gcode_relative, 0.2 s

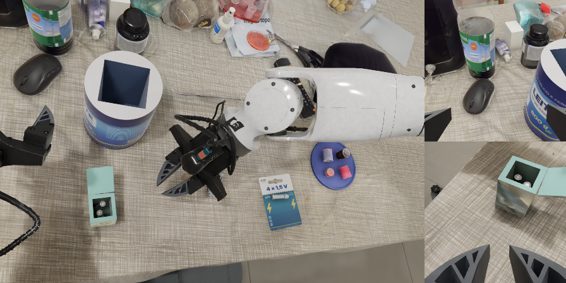R 266 72 94, -33 56 -76, 86 51 0, 17. L 360 306 220, 78 -22 -59, -27 -96 0, 90. Camera 148 204 704, 30 -34 -89, -10 -94 32

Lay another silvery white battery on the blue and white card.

T1 G91 G1 X8.4 Y-40.1 Z-4.8 A-10.1 B-6.5 C9.8 S16.7
